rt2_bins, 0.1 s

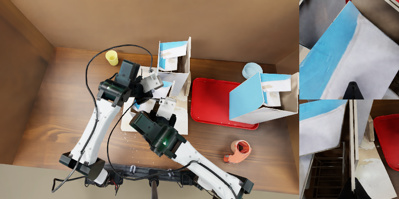R 302 -55 303, 71 -24 -66, -31 -95 1, 2. L 384 2 309, 25 -59 -76, -93 -38 -1, 0. Camera 140 9 924, 32 0 -95, 0 -100 0

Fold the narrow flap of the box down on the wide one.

0 128 128 128 128 128 128 255 128 131 132 126 127 128 255
